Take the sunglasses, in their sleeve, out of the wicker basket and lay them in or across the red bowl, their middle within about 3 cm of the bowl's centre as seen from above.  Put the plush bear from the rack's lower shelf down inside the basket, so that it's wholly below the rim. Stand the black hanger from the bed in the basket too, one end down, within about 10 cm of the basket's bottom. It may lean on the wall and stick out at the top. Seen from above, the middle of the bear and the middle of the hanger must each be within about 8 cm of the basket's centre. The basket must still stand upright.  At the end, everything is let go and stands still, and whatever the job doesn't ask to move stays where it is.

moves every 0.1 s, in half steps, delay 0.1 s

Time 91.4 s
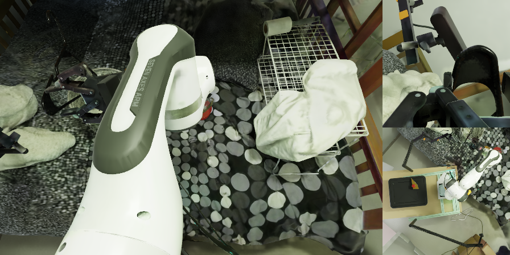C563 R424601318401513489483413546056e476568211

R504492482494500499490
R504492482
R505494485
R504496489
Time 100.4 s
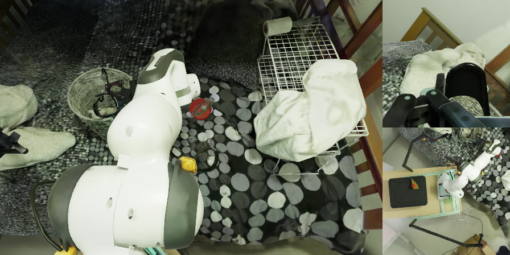C563 R420658351402514484479436574072e477585262

hold
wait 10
R520496504
R539494508
R557488510
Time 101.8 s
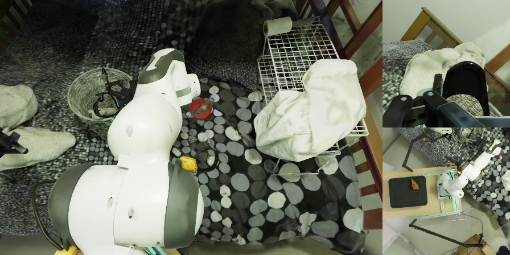C563 R421658352402514485480436574074e478585262

R568484506
R577468502
R580456498498494502500
R582436496498492500500
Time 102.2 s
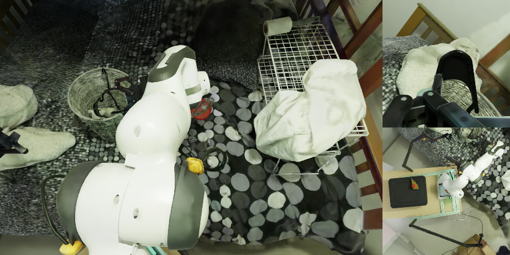C563 R429656355402514488482435574074e480585262

R584420497496492499500
R584406497496492499500
R585398495496492497500
R561426490496492497500
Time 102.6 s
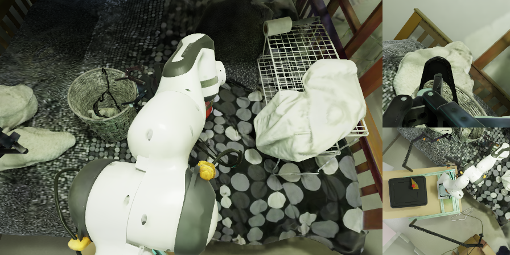C563 R441644357402512488483435574074e483586262

R538456485497492495500
R518482481496492497500
R507494477496492497500
R505498476496494497500
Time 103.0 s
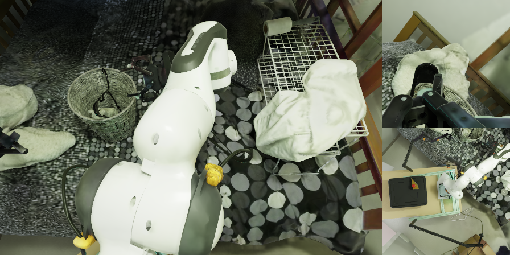C563 R446637359402513487482435574074e485586261

R506498479496494497500
R506496483
R504494489
R506494493
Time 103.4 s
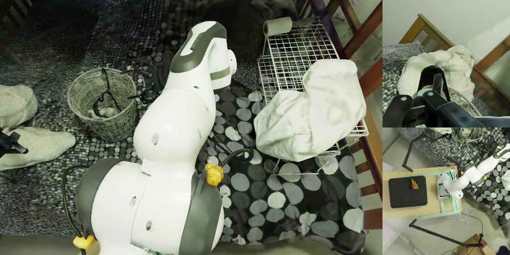C563 R447637356402514484479437575074e485585261

R503494496
R500496498
hold
hold
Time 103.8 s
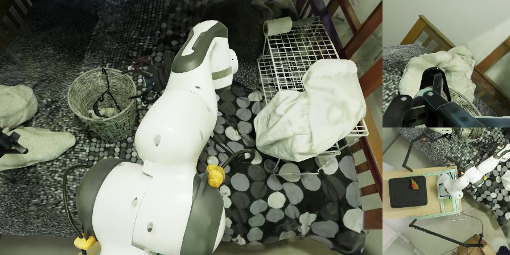C563 R447637356402514484479437575074e485585261

hold
hold
hold
hold
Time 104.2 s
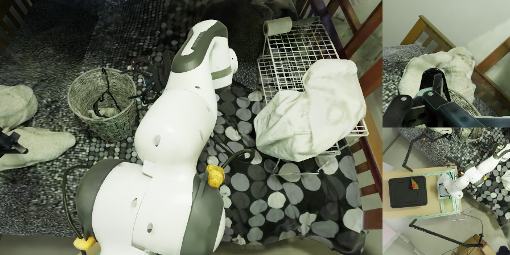C563 R447636356402514484479437574074e485585261

hold
hold
hold
hold
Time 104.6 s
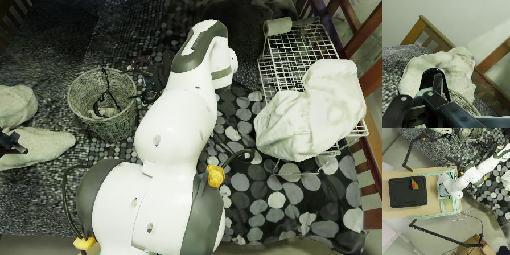C563 R447636356402514484479437574074e485585261

hold
hold
hold
hold
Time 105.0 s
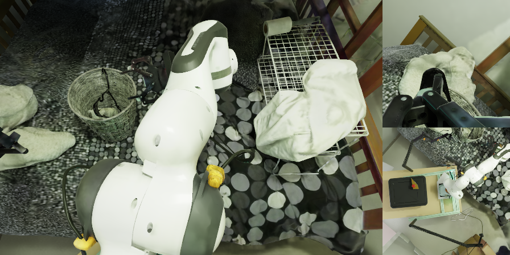C563 R447637356402514484479437575074e485585261

done
